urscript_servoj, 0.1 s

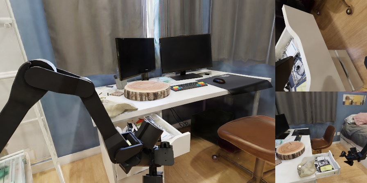R joints -2 131 58 31 -22 52, 494 48 -48, 70 36 -62, -38 -55 -75, 86. Camera 227 -358 357, 42 86 -28, 89 -46 -8
servoj([-0.0377, 2.2824, 1.0134, 0.5381, -0.3916, 0.9141])
rq_move(0)

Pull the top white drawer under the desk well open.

halt
